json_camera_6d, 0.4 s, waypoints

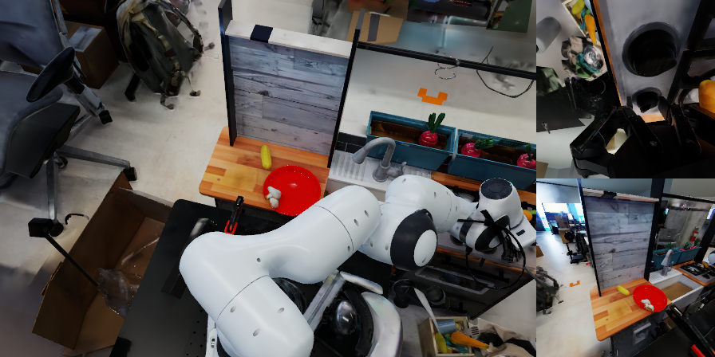R 718 212 1320, 51 55 67, 36 -84 41, 46. Camera 1265, 0 -52 -85
{"arm": {"position": [0.718, 0.212, 1.320], "rotation": [-0.783, -0.029, 0.621, 0.358, -0.838, 0.413], "gripper": 0.046}}

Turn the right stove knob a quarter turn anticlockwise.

{"arm": {"position": [0.718, 0.207, 1.315], "rotation": [-0.782, -0.029, 0.622, 0.355, -0.841, 0.407], "gripper": 0.045}}
